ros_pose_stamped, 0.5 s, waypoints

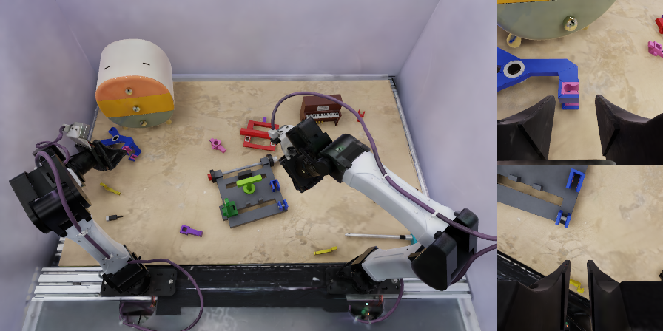R 223 -128 183, 35 23 -91, 62 -79 3, 19. L 389 420 80, 83 -50 -25, -40 -84 36, 45. Camera -162 13 966, 49 -1 -87, -1 -100 0
right_pose: {position: {x: 0.2232, y: -0.1279, z: 0.1827}, orientation: {x: -0.922, y: -0.322, z: -0.208, w: 0.054}}
right_gripper: {position: 0.0190}
left_pose: {position: {x: 0.3891, y: 0.4201, z: 0.0801}, orientation: {x: 0.786, y: -0.065, z: 0.551, w: 0.273}}
left_gripper: {position: 0.0451}

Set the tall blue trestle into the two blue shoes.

right_pose: {position: {x: 0.2133, y: -0.1269, z: 0.1820}, orientation: {x: -0.917, y: -0.338, z: -0.197, w: 0.074}}
right_gripper: {position: 0.0178}
left_pose: {position: {x: 0.3908, y: 0.4207, z: 0.0820}, orientation: {x: 0.783, y: -0.071, z: 0.553, w: 0.276}}
left_gripper: {position: 0.0458}
